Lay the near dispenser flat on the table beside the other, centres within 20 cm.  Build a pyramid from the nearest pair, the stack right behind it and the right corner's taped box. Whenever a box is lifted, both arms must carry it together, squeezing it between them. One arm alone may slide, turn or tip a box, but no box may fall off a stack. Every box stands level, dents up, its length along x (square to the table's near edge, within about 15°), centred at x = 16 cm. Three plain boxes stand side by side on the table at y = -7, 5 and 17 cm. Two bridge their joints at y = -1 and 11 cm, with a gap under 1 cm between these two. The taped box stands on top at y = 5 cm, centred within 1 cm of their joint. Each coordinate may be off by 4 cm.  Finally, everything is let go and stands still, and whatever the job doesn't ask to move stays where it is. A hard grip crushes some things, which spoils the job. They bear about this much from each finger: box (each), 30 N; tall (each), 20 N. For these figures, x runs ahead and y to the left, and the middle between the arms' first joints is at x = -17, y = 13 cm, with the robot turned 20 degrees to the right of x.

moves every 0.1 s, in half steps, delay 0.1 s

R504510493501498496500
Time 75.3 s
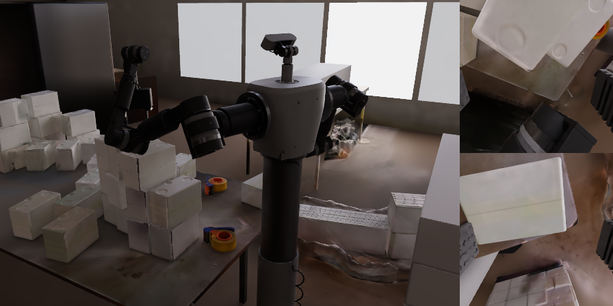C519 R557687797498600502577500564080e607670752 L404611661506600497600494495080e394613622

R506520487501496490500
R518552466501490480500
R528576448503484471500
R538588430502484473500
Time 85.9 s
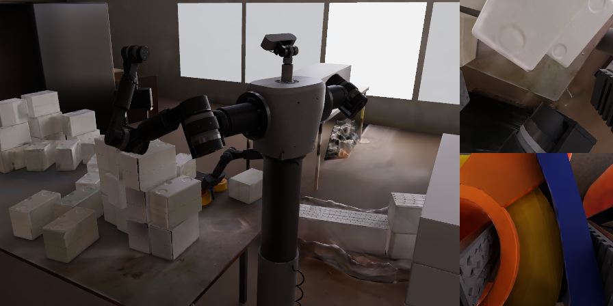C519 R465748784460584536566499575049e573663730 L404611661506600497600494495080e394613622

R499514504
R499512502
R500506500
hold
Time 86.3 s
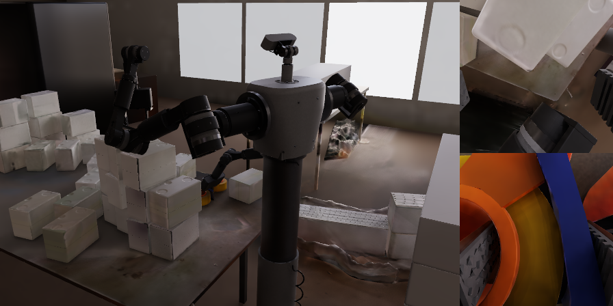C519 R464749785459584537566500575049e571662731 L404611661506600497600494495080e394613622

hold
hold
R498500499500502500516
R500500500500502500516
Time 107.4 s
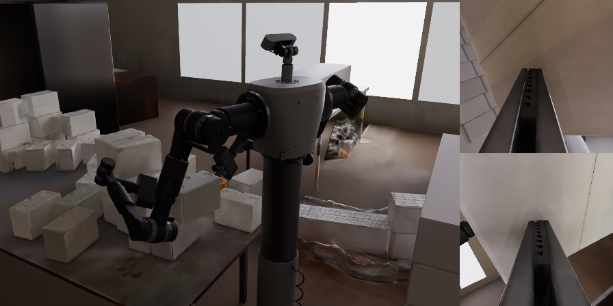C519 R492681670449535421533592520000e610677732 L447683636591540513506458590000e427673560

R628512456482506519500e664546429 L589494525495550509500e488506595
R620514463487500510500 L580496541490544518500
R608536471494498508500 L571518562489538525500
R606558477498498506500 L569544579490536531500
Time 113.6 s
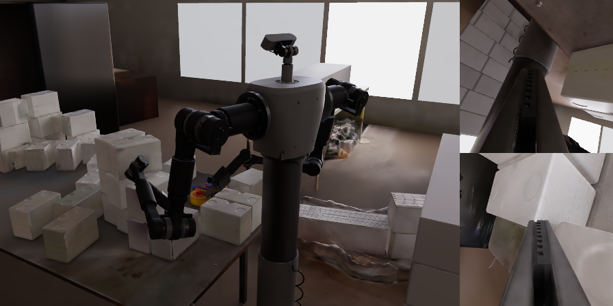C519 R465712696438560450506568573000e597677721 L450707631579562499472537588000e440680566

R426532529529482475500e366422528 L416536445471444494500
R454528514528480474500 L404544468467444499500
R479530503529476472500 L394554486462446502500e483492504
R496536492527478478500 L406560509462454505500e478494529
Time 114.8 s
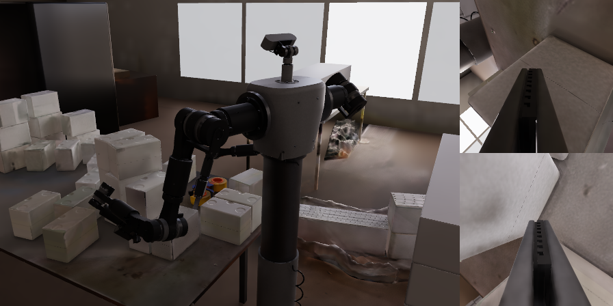C519 R457729695473589463500538593000e563655725 L419730628570568520430563533000e436678562

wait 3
R493500486499500502500 L505502512
R488502474 L513502524500498500500
R483502465497498500500 L518500534
R479500459 L522502536502498501500
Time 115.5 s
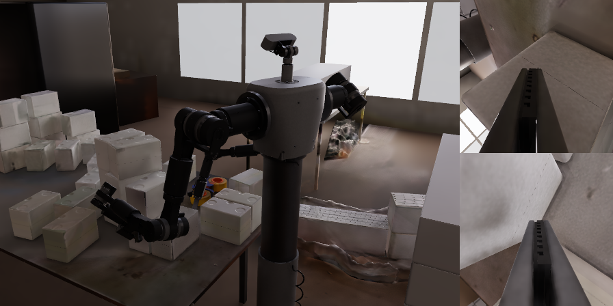C519 R456730692473589463500538592000e561654723 L421730631570568520430563533000e437679564

R485498469 L515500529
R491498482 L511500515
R493498486 L507500511
R493498486 L507500514
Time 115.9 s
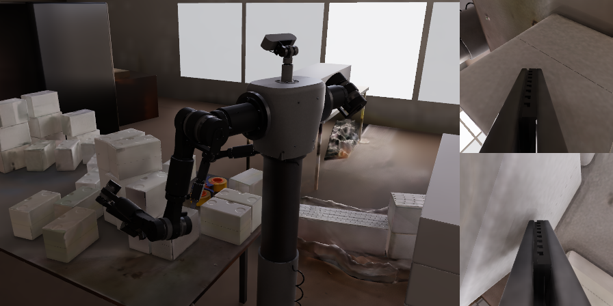C519 R453730687473589463499538592000e558652720 L423730636570569521429562533000e439680566

R495498490e498494506 L505500507
R497498497e499496510
hold
hold
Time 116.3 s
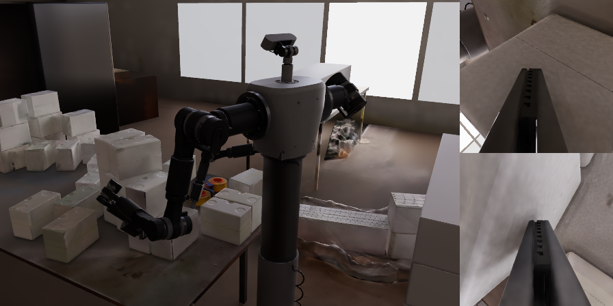C519 R453730688473589463500538593000e557651721 L423730636569569520429562532000e439680567

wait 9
R500488497499500502500 L503490503
R501478496 L503478500
R512468486 L508468494501502498500
R521462476497500503500 L514464486503504500500
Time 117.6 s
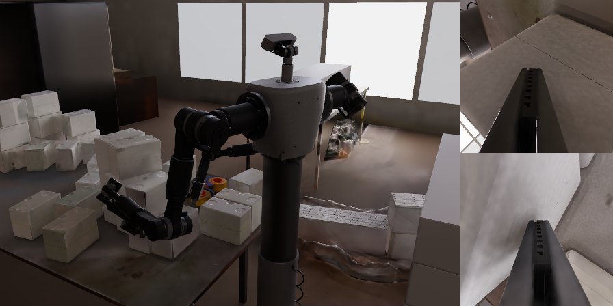C519 R454726687473589463501538592000e560653722 L424726635570569520429563533000e440680566

R539466460496500505500 L523468472504508498500
R556474446496500505500 L531474463505512497500
R573486428493500505500 L542484457505514497500
R588492417493500505500e578560503 L551490449507518495500
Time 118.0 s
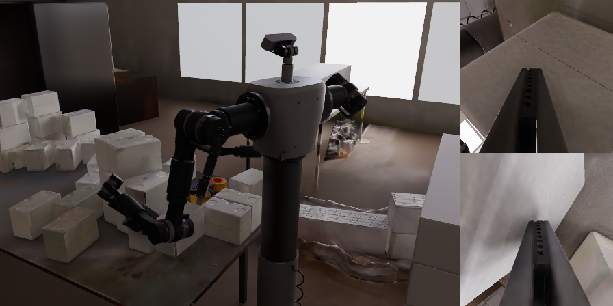C519 R465721676470587461501541591000e571662723 L430721628572567516433563540000e442680561

R596498411492498506500e583558497 L555496447505522494500
R598500412494498508500 L554500451504524495500
R602496413494500508500 L555494465503528497500e525508492
R604490417492498506500 L555488475501532498500e519508505
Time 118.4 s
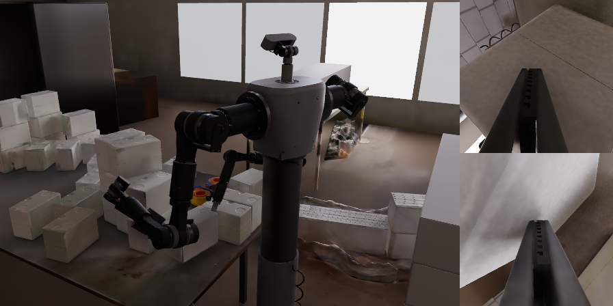C519 R484720658466584457499545589000e587673721 L441719617576564504444563553000e446681557

R598484431 L548480502499538504500
R590476440500496500500 L543474518495544509500
R571476453503496497500 L530476536493548518500
R555482460502498494500e519510477 L521482546492548522500
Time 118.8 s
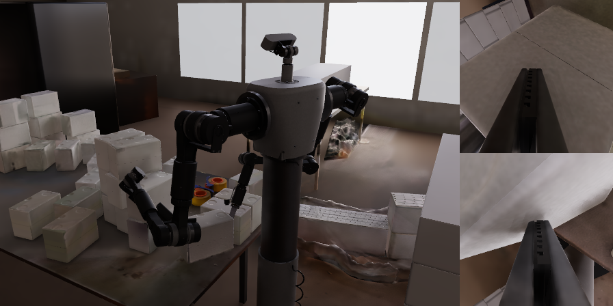C519 R504716645468584455497546589000e599679718 L449715620569569478458562566000e444682565

R541494464501500493500e512508471 L516492553492550528500
R531504460501502490500 L510504556494548529500
R520516467501512490500 L508514565495546530500
R510518469499520492500 L503518574500546531500
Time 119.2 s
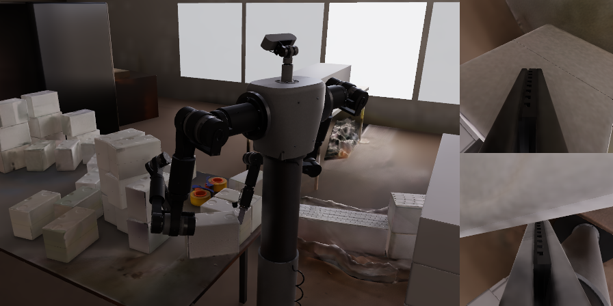C519 R511717638472587458504545589000e601681712 L451716631540579455470558575000e438679584

R501516483498530490500 L504512595501544527500
R491510495498540493500 L502508612503542524500
R483502511498544496500 L503500623504538517500
R478498523497544497500 L505496630504536514500
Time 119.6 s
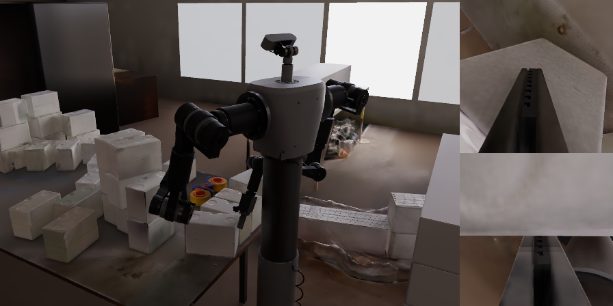C519 R510721638467588467531544584000e605682704 L451719653511585448485553584000e436673606

R478508529498538499500 L507504613505528510500
R481518529498530499500 L509512594505520507500e535470582
R492522519498516499500e510502503 L507518553502510504500e537490547
R500526513500508500500e510502513 L512520529
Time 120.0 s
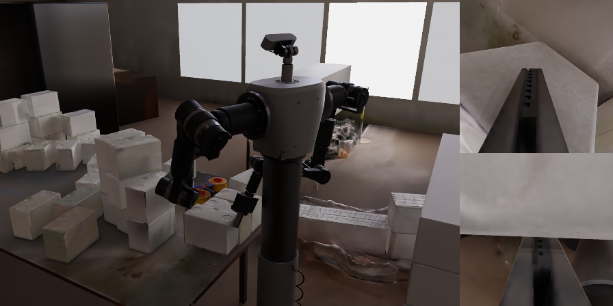C519 R506723643461588473549544575000e608683699 L453722672498587450496550587000e439666623

R499514507 L506514508
R500504503 L502504501
hold
hold
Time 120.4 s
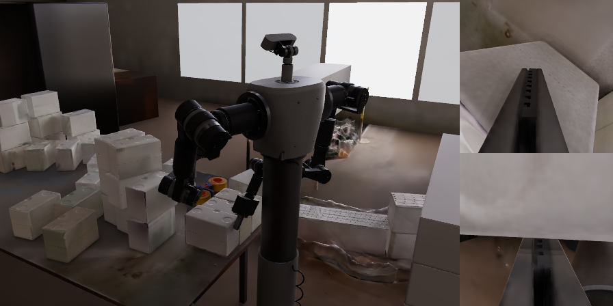C519 R506725644461588474550544574000e609683701 L453723673498586450496550586000e441666625

R500508506503500497500 L505510504503502497500
R502516513507498495500 L508520509508502494500
R504516517507498495500 L507520511505500494500
R504514517 L508518512503500497500
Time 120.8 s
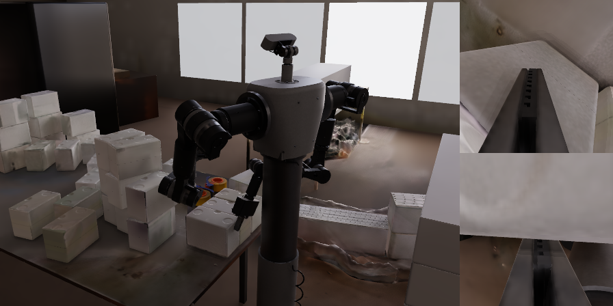C519 R507728646464590477551540576000e609683701 L454726675500588453498547588000e442666624

R505508510 L504510511e517504504
R510504503 L498504509e515504504
R514498496 L496496507
R516496490 L492490506
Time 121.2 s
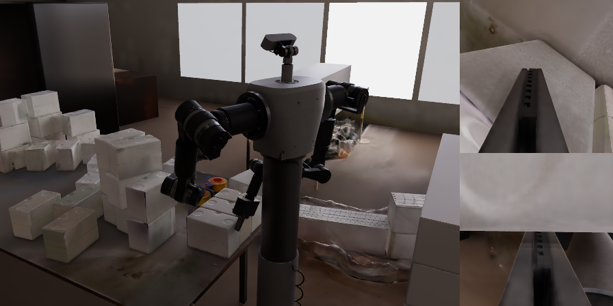C519 R508728647463590478551540576000e609683702 L454728676501589453499547589000e443667625

R519478490496496499500e501500514 L496458507510498503500
R525462489493492499500e498498524 L501428511522496508500
R509444505488486498500 L509402511537490500500
R496428517483480496500 L514380509549484492500
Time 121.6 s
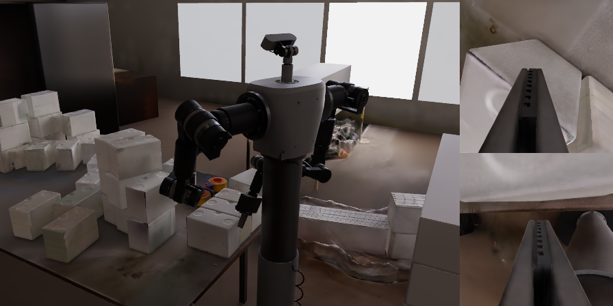C519 R513721644466589469547544577000e608683706 L455713679501595468495532595000e442668622

R465424541486482498500 L503376505542478472500
R446426554489484501500 L495382503530478455500
R424436569497490510500 L464396499521482450500
R409450580504498517500 L441414492514488449500
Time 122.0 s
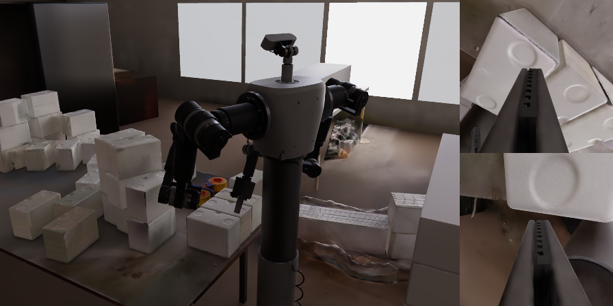C519 R503706655470586458537551578000e598679715 L454688679531595493486512598000e439670615

R398462587506502521500 L415426480519486453500
R389470592507504526500 L397438470525484458500
R393476590506502521500 L384452452523476467500
R398476590506498515500 L377458438519468477500
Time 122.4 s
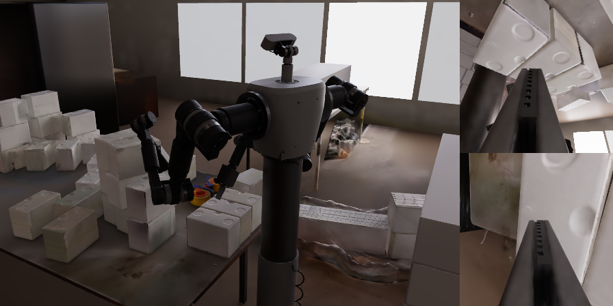C519 R481700673456581462529553580000e589673723 L434675673559580512478502597000e433668610

R400476588505496510500 L378468428507462485500
R401474584505498507500 L380478422496458489500e464492459
R394466586505498507500 L383498422488452493500e471494457
R394464588505498507500 L387514426483446496500
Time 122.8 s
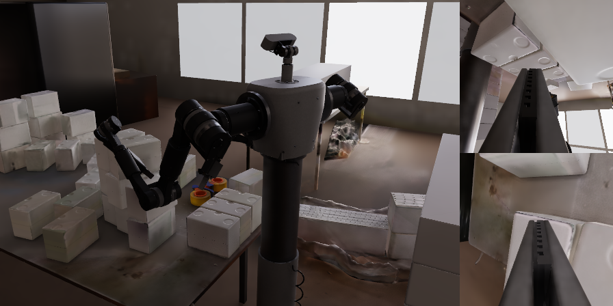C519 R460695691452580464523552582000e576664730 L409670658560574530450505586000e425668600

R394466586505498510500 L404540434480448499500
R391468586504498511500 L413562442477448499500
R406482568502500510500 L440576463480458496500
R423494548502502510500 L460580479484468497500
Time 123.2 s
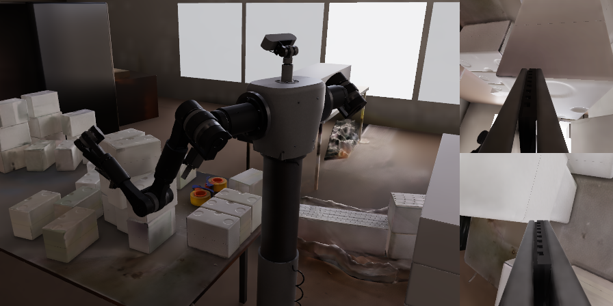C519 R438689709446577466518551584000e563652733 L390681647547579539422517560000e423669591

R454510521500500506500 L484564494490482497500
R476518501e486482504 L499544502495492496500e521512502
R490514497e496490507 L502522501e514506509
R499504502 L503506503
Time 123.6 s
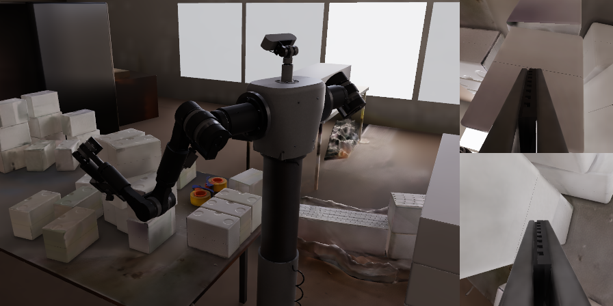C519 R432692711444576465517551584000e558647733 L388691646545580539417522552000e426671588

hold
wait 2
R492500485 L510500513503500500500
R483500470500498503500 L519500527506498500500
R480500462 L523502532
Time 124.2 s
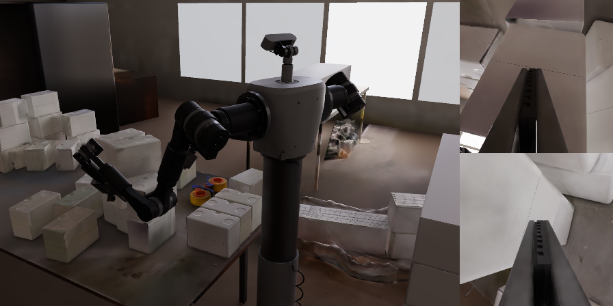C519 R430692708444575465516551584000e557646731 L390691649545579541417521552000e428672590

R480500462 L524502533503498500500
R486498473 L516500524
R493498486e495488509 L508500512
R495500493e497488516 L505500507
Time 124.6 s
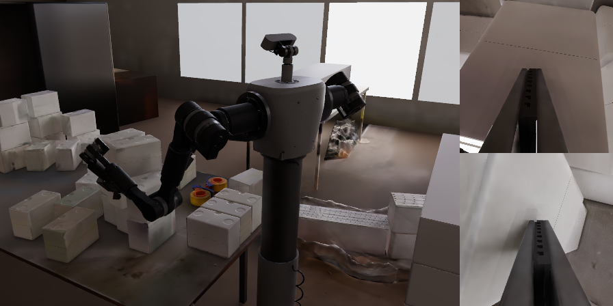C519 R427692702444574464515552584000e554644729 L393692654545579542417520551000e431673593

R497502497 L505500507
R497500495 L505500507e507500516
R496500492 L504500508e509500518
R497500495 L504500508
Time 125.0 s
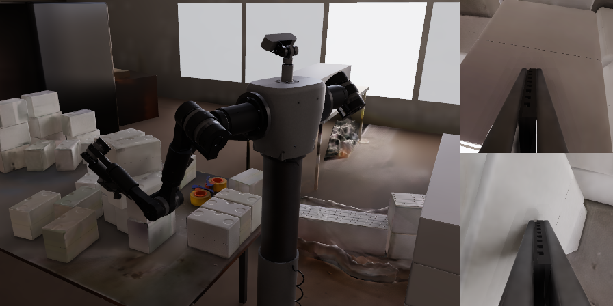C519 R426693703444575466516551585000e554642730 L394692654544579542416520550000e432673594

R498498496 L502500504
hold
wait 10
R505498494 L508498499
R512498489 L514496496
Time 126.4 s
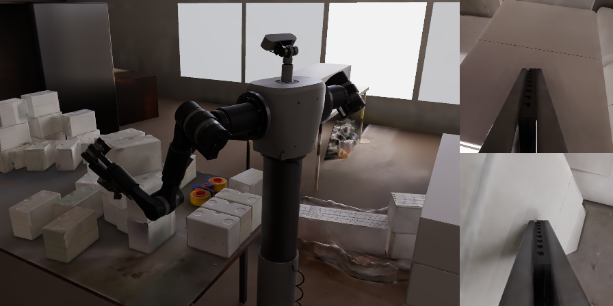C519 R426693703444575466517551585000e554643730 L394692654544579542416520551000e433673594

R523496485 L522494492
R530490480 L527492489501502498500
R538478477503500500500 L525480492
R543466476504502498500e527512533 L522466495503504500500
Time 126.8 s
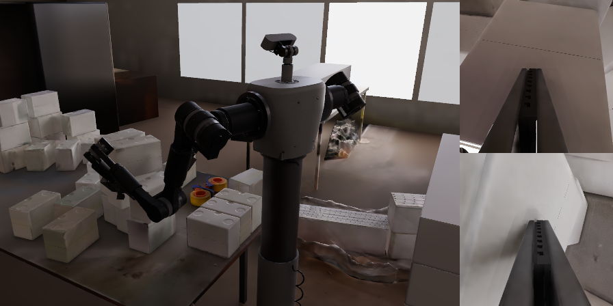C519 R433691699444576467518550585000e558646733 L399690651546579541417521551000e434673596

R542442478505504497500e515496538 L503444515504508498500e485478545
R541426482510504495500 L486426535505510497500e464460564
R537426484508502496500 L482428550508510496500
R537436484508502496500 L485440552508510494500
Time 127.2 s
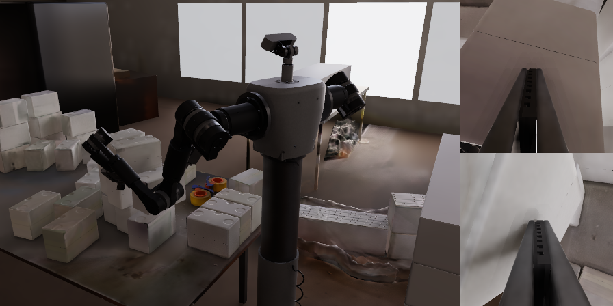C519 R442679695448580472524545586000e561646738 L398677656550577541421520558000e431669603

R552460479505500497500 L508462546506510492500
R564478473505498497500 L527482539506510492500
R587506468505500494500e533520523 L557508535504512493500
R603520461504500493500e543532520 L579524530501514496500
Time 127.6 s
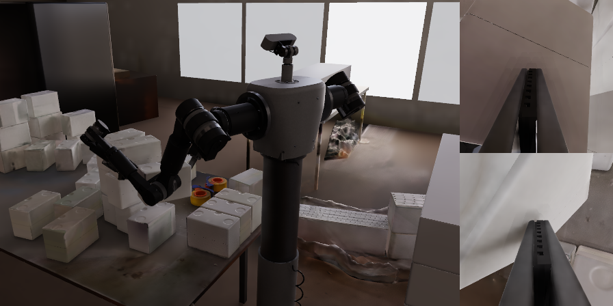C519 R457675690451584476527540587000e564647741 L402673665557572540427522564000e430666610

R610532459503502490500 L590536529500518500500
R610536457503506487500 L594540532500520503500
R600522456503508484500 L590526545499522504500e555514525
R595508452504510480500 L590512558499524507500e544504535
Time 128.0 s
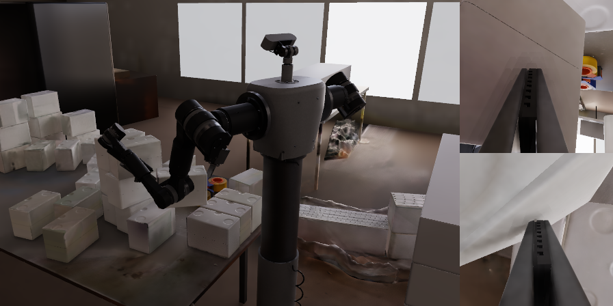C519 R480681681460589480535535587000e570653742 L421680672560574531435522573000e441670614

R594496448501510483500 L602498562502524504500
R593492445498508490500 L610494559500522500500
R592498447497508495500 L619500551500522497500
R589504450498510496500 L623506543500522494500e539510507
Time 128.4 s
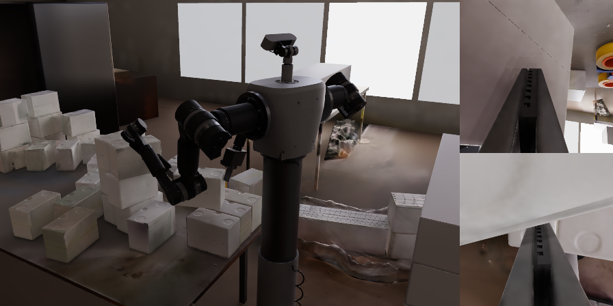C519 R501680670468593483545531584000e573658737 L442680685563575522448520583000e450671620

R576518459498510499500 L608518531500518494500e522516487
R558528468499508502500 L585532517498516499500
R534530482e518510507 L550534508498510499500
R515528492e509498518 L526528503e484512473
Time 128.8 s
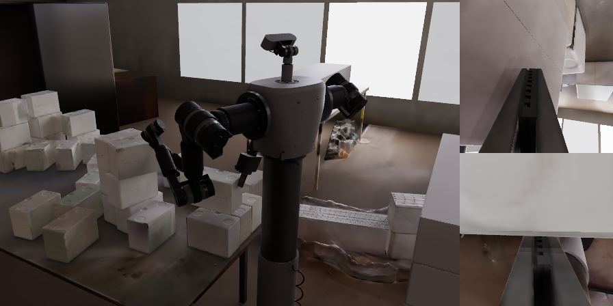C519 R513684662467593484549532581000e577663735 L460684690566573515457521588000e455673619

R503516503 L508516499e475508474
R500506503 L500510494
hold
hold
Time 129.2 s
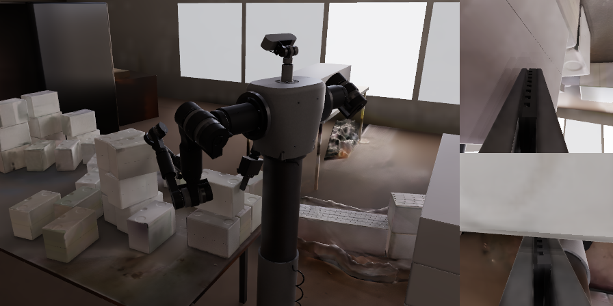C519 R514686662467593484549531581000e578663736 L460686690566573515457521588000e453674616

hold
R499508502 L501508498
R500520503499500502500 L504518498497498500500
R502522504 L504520498
R503520505e509494523 L504516498499500502500e469504474
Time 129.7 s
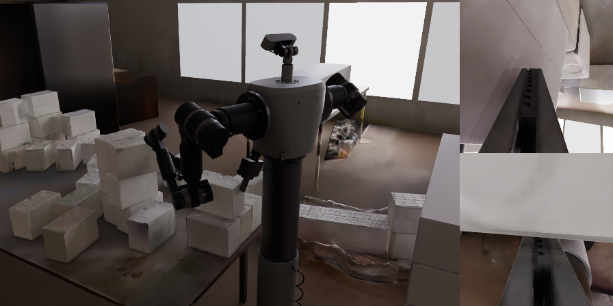C519 R514689663466593483549532581000e580663738 L461689690566574515456522587000e453675615

R503510503e501488524 L500510500e461502475
R503504503 L491508498
R504502498 L490504502
R507500495 L490500505
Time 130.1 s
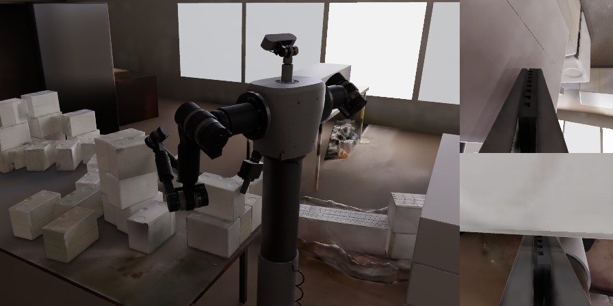C519 R514691663466593484549532581000e580662740 L461691690566574514456522587000e448675612

R525492495495502496500e497488516 L475496505e464490493
R541486495494502492500e495486519 L459490505503498500500e454488490
R550488524492508475500 L435502481508492499514
R559492545487514460500 L423512461513490498505
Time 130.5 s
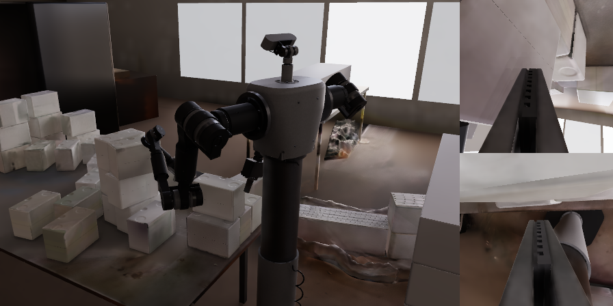C519 R523689663475595480554531578000e581661743 L453689691567572518455519587007e443674608

R541498569487526460500 L414526441514486499504
R526508584489534460500 L413532429517484499506
R492520590485538471500 L413536424516486500514
R464526592480544483500 L411536422515486504511
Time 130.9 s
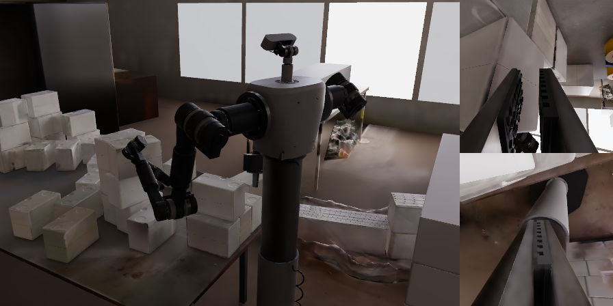C519 R528689679496596473576521561000e587662748 L435695677565568533448509585018e440677593

R439536595475550489500e557510532 L412536421513484506514
R412542596471554494500e548514517 L414536419515482504511
R401544592474552494500 L417534422513482506514e516510432
R397542585475548492500 L420534422512482507511e521508441
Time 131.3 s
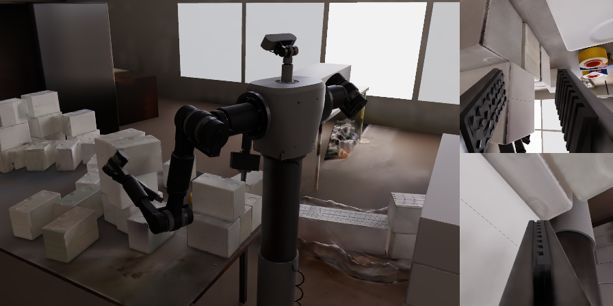C519 R511698699487590458594524523000e594664751 L417701662557566549438496578039e440680576

R395542581481546489500 L424536426515480510514
R395540581485544487500e451496469 L425542424515476513511
R397544578485546487500e446494465 L435550432512476513509
R396544574484550491500 L442556441512476513506
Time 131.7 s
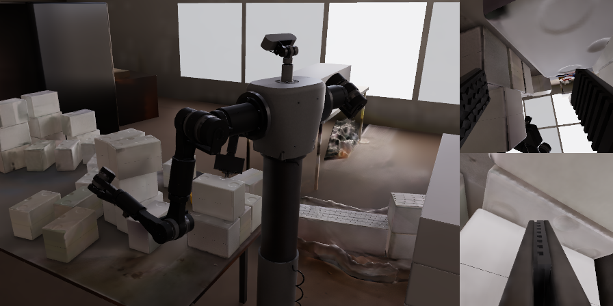C519 R488707716479585452598517487000e588663747 L401709648541564565428480566057e447682565

R401554571485552490500 L454568459515474513500
R400560572485558490500 L461580472517472514500e571516497
R411566556485554493500 L476586491515476513500e570516517
R417574543485550493500 L486592507514478512500
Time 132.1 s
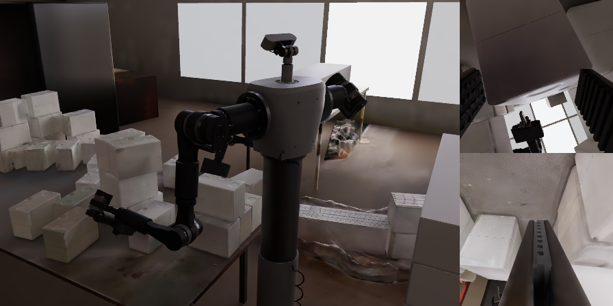C519 R468721732464582456585508447000e577660742 L391725642520559578421463548059e458684561

R446558517491530495500 L498570512509486505500
R471536497496512499500e471488478 L508548512503494500500
R488518495 L504524508
R497504495 L502506501
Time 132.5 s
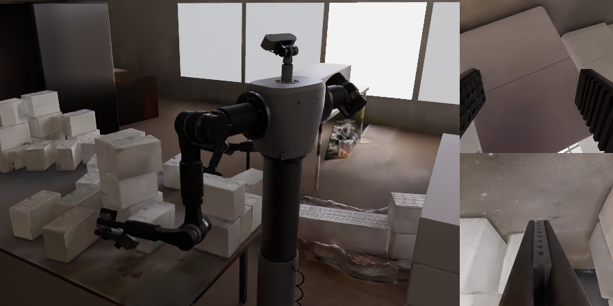C519 R460729734460581458576504435000e570657738 L391736643513557581418459541059e464685564

hold
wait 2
L507500511
L512502520503500503500
L517502535
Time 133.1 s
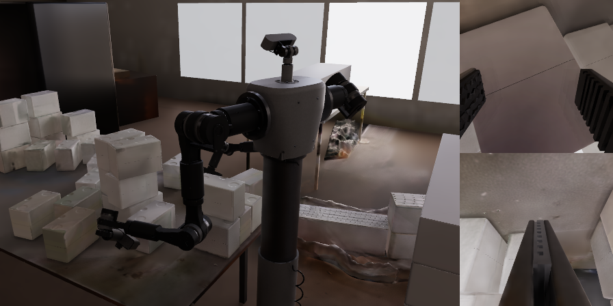C519 R460729734460581458576504435000e570657737 L392737645513556582419459541059e466686565

L522500542503500503500
L523498556506506508500
L520500564508512512500
L522498573510516513500
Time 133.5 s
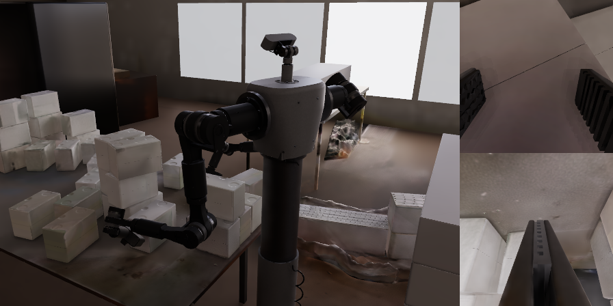C519 R460729734460581458576504435000e570657737 L396737656513554583423452543059e468686570

L525498579510518513500
L529498580511518515500
L532496580511518515500
L535498577511518512492
